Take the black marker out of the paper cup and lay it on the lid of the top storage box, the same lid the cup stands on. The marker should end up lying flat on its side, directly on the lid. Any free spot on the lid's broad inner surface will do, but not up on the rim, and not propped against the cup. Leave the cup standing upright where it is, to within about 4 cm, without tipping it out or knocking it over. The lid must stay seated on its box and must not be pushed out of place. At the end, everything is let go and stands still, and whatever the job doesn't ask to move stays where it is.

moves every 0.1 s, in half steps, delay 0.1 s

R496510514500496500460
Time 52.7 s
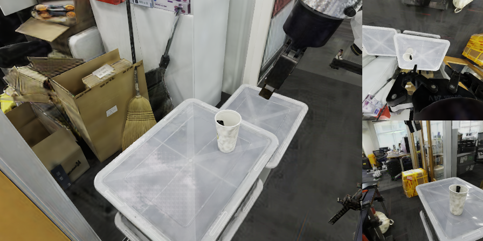C544 R542582351476597510448496415089e642474276

R494520526500490500460
R487538548500482500460
R480552568499476503460
R474556573499474503464
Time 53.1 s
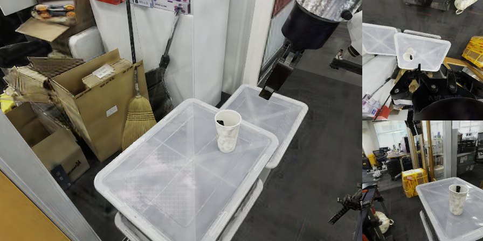C544 R542585354476597510452497413063e639474278

R470562580499474503473
R467564582499472503483
R466562580501472502492
R465562583501470502500
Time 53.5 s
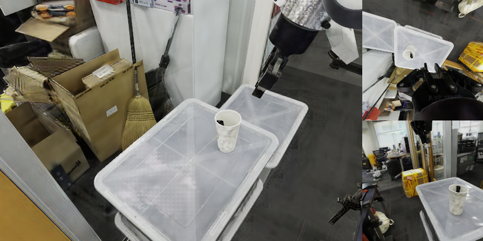C544 R540594364474596505463495407031e629475287

R465564583501470502500
R467564582501472502500
R468568581501472502500
R471570581501470502500
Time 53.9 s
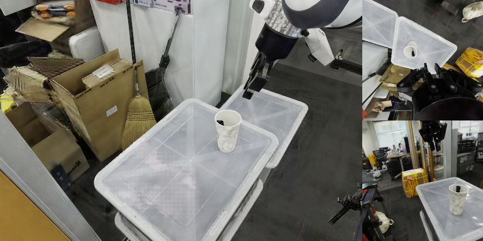C544 R537603374473596502476495403031e618478296

R475570580501470502500
R475572575498470501500
R473574572496470502500
R470574566496472502500
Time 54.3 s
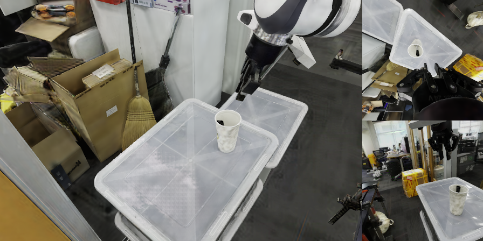C544 R535613385473596499489496401031e607485305

R471578564497470504500
R472578558497472504500
R473574551497474504500
R477558542496478505500
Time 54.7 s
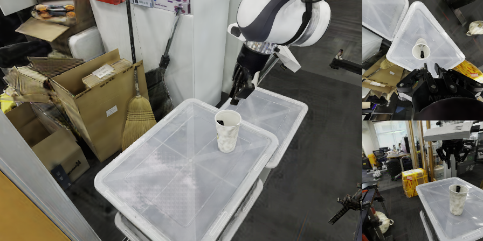C544 R533624393473596495502496400031e600492314

R480550531496482505500
R482540521496484505500
R483534516497486506500
R486528512498486505500
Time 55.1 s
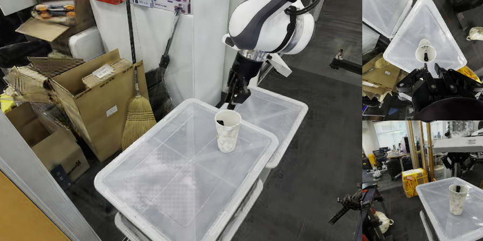C544 R532633397474596493510495401031e597499321

R488524511498488505500
R490520510497490504500
R490518510497492504500
R490518507497492504500
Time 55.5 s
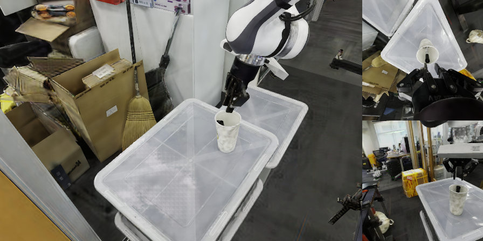C544 R531637398474596492515496401031e595502323

R490518507496492505500
R492514507496494505500
R492508507497494504500
R493502504497496504500
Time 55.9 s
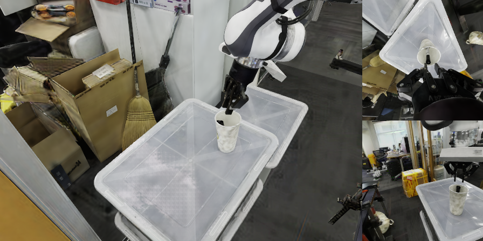C544 R531639399474596491517495402031e595504325

R492500502497496504500
R494498501
R494498501
R496498500
